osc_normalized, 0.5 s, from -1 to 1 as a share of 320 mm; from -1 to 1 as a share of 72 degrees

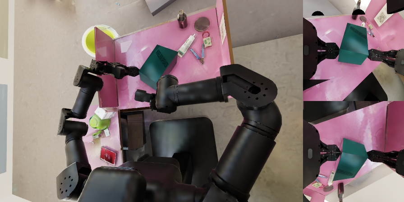R 417 -33 73, 52 15 -84, 81 -42 42, 0. L 505 109 79, 6 -46 -89, -86 43 -28, 0. Camera 273 -237 853, 5 34 -94, -11 -93 -35

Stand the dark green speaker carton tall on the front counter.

[0.047, -0.056, 0.033, 0.001, 0.000, 0.169, 1.00, -0.034, -0.019, 0.035, -0.002, -0.004, 0.169, 1.00]
